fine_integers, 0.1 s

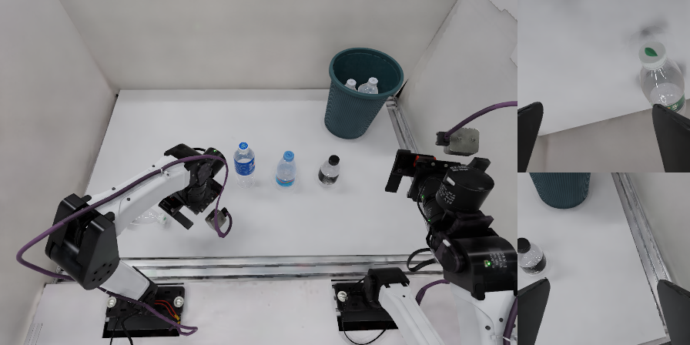R 203 -345 336, 91 -27 -31, -24 -96 12, 93. L 261 216 116, 9 22 -97, -82 58 6, 94. Camera -108 11 854, 52 -2 -86, -2 -100 1
20297,-34517,33605,23608,-1881,16732,9311,26061,21625,11572,-13458,26219,2345,9375

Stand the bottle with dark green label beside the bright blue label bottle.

20288,-34518,33629,23599,-1883,16742,9316,26186,24581,11524,-14431,25837,1881,9364
